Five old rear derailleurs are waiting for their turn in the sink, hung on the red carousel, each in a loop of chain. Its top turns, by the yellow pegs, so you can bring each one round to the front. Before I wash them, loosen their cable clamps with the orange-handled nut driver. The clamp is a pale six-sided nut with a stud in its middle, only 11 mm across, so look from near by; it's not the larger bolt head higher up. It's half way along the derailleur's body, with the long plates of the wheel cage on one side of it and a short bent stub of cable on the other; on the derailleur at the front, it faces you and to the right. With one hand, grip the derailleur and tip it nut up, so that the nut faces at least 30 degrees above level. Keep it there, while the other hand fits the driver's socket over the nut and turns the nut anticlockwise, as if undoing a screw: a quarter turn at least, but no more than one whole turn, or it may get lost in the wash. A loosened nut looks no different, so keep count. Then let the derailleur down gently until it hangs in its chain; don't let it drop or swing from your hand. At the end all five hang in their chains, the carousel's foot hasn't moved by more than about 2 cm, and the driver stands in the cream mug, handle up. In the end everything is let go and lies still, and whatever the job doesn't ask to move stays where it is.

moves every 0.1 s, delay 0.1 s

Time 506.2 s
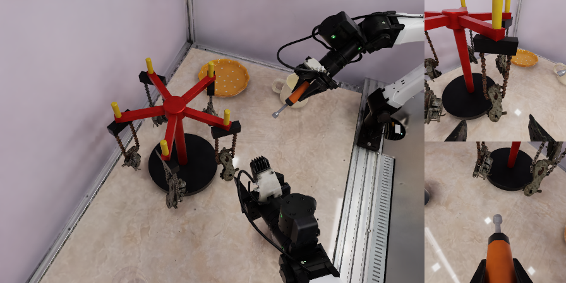C557 R560666397433570476458491590024 L521662331460528587590492544060

R520486539500526489490 L502527501492500496500
R522488539500526489490 L502524501493500496500
R522491539500526488490 L501521501494500497500
R523494538500526488490 L501516501496500498500
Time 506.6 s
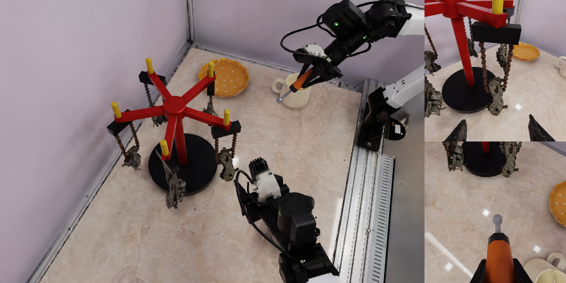C557 R564663405436576488476496597024 L521665331460532586589493544060

R523497538500526487490 L501509500
R523500538500526487490 L501503500
R523502538500526486490
R523503538500525486490
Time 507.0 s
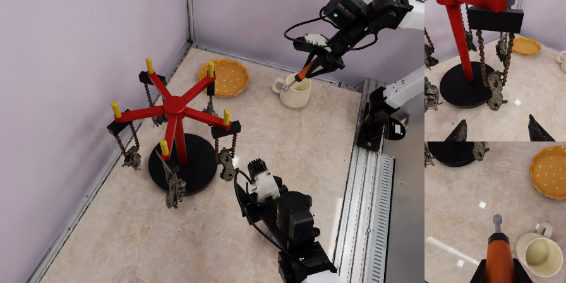C557 R570664417445584501502500600024 L521669331461536585589493544060

R523503537500525487490
R523503537501525487490
R518500526502518490490
R517498524502516491490
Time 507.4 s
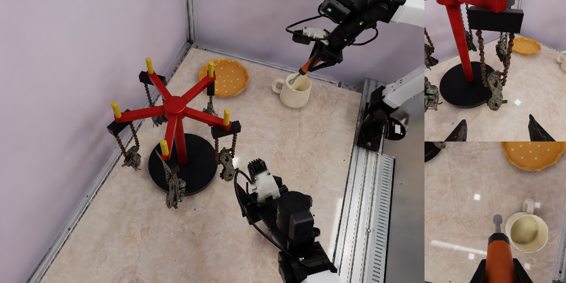C557 R574667427458590509525502597024 L521669331461536585589493544060

R516497523502515492490
R517497524502516492490
R514496520502512493490
R512496516503510494490
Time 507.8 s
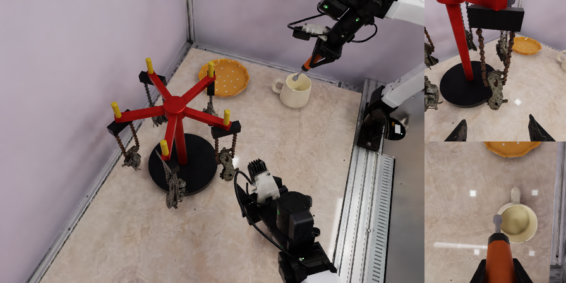C557 R577669432465593512537502593024 L521670331461536585589493545060

R511495514503509494490
R511495515503509494490
R511494515503509494490
R512494515503509495490
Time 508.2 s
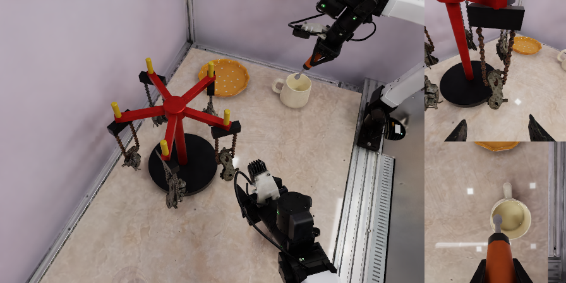C557 R579670435470595514544501590024 L521670331461536585589493545060

R512494514503509495490
R512494513503508495490
R510494511503506495490
R508493508504504496490
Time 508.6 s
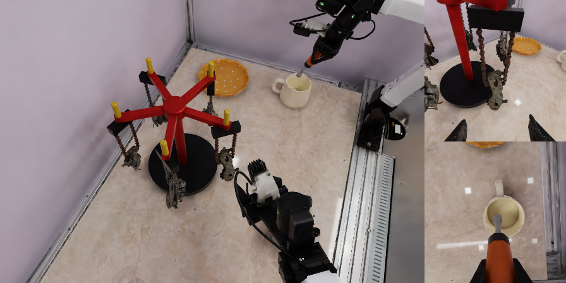C557 R580670437474595515549500587024 L521669331461536585589493545060

R507492507504503497490
R507492506504503497490
R507492506504503498490
R507491505504502498490
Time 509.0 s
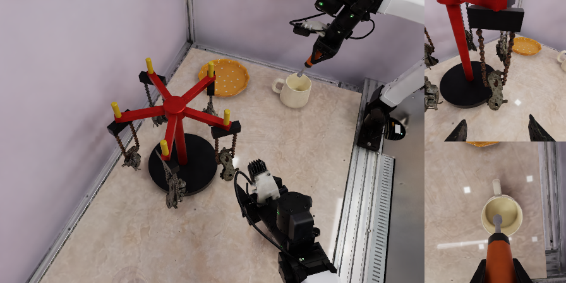C557 R580670438475596515551500586024 L521669331461536585589493545060

R506493505503502498490
R505495503502501498490
R503498502
hold
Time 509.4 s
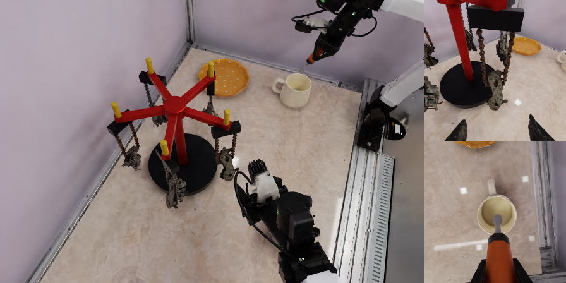C557 R582668439477596518552496585024 L521669331461536585589493545060

hold
hold
hold
hold
hold
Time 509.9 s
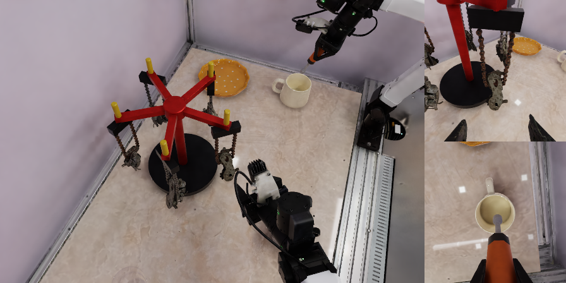C557 R582668439478596518552496585024 L521669331461536585589493545060

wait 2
R497512499500499500490
R495524498499499498490
R495538498498499497490
R497548498497499495490
R498550498497499495490
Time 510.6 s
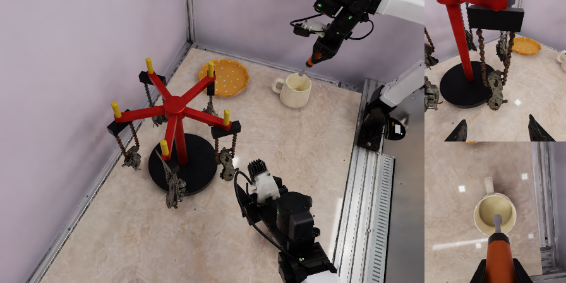C557 R582674440480596517552496585024 L521669331461536585589493545060

R497545498498499496490
R497535498
R498530497499499498490
R500526497
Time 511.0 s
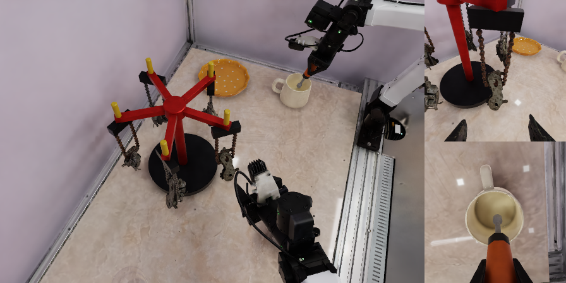C557 R582685440484598515552495585024 L521669331461536585589493545060

R502525496
R503524495499499497490
R503519495
R502517495
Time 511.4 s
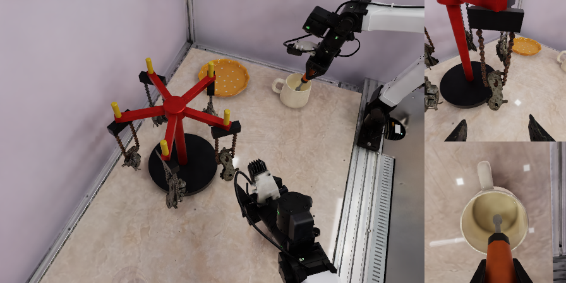C557 R581690440485598514552495585024 L521669331461536585589493545060

R504518495
R505519494498499497490
R505520494498499497490
R505517495498499497490
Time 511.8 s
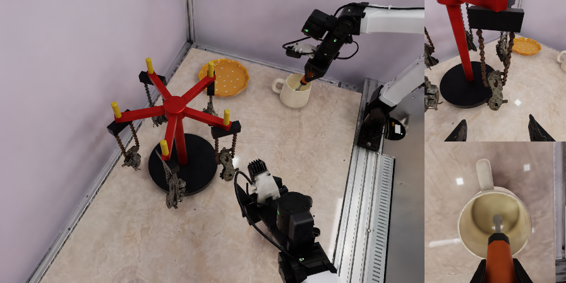C557 R581692440485598514552496585024 L521669331461536585589493545060

R504515495499499497490
R505512494499499498490
R505511494
R505511494499499497490
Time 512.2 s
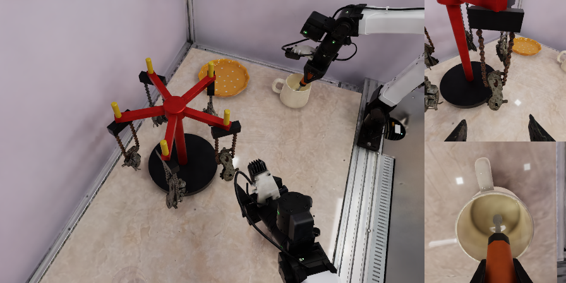C557 R581694440485598514552496585024 L521669331461536585589493545060

R505510494499499498490
R504508495
R503505497
hold
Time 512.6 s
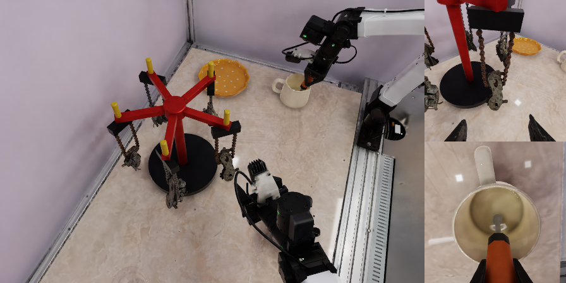C557 R582696439487598513551495586024 L521669331461536585589493545060

hold
hold
R500499500500500500515
R501499500500500500515
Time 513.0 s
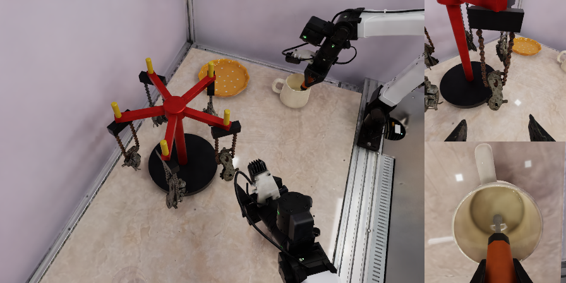C557 R582697438487598513551495586024 L521669331461536585589493545060

R501499500500500500514
hold
hold
hold
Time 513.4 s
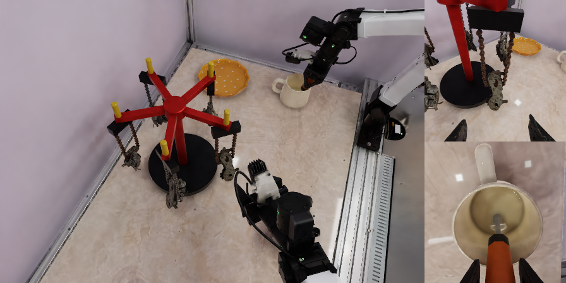C557 R582697438487598513551495586037 L521669331461536585589493545060

R502489499
R504478498
R505468497
R505459498
R506453497
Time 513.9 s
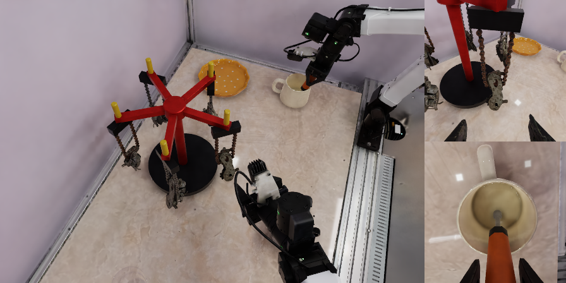C557 R583692438487598513551495586037 L521669331461536585589493545060

R509451496
R511445495
R512440494498500497500
R512457494498500496500
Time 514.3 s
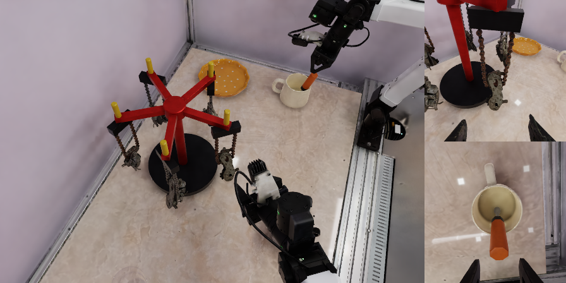C557 R583676438484598515551496586037 L521669331461536585589493545060

R511478495497500495500
R511500495496500493500
R507504497497500494500
R503502499498500496500
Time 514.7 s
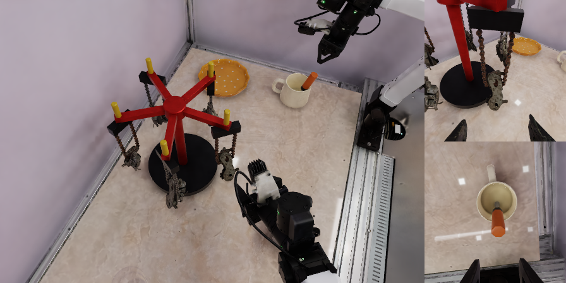C557 R585668437484598514551496586037 L521669331461536585589493545060

R502502500498500497500
hold
hold
R499497501
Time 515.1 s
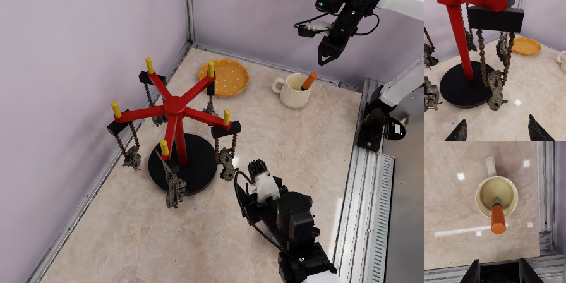C557 R586669436488598512551495586037 L521669331461536585589493545060

R498496501
R498498501
hold
hold
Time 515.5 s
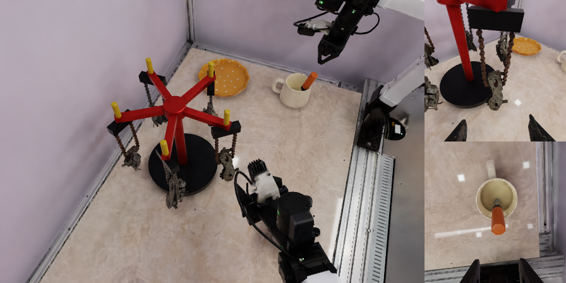C557 R585668436487598513551495586037 L521669331461536585589493545060

hold
hold
hold
hold
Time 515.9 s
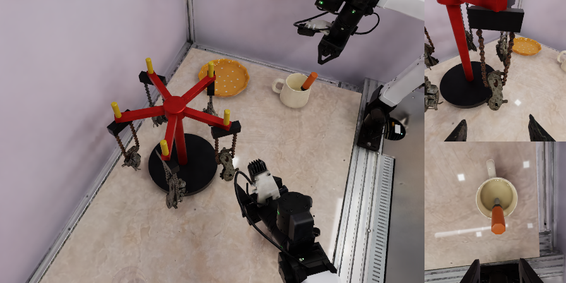C557 R586668436487598513551495586037 L521669331461536585589493545060

hold
hold
hold
hold
